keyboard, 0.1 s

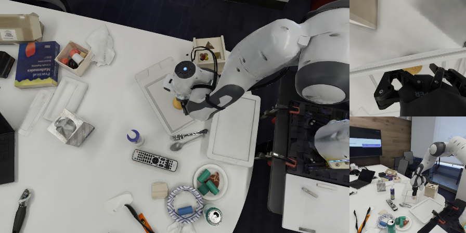R 37 976 333, 1 100 0, 32 0 -95, 88. Camera 992, 0 96 26, 100 0 0

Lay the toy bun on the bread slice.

> x1
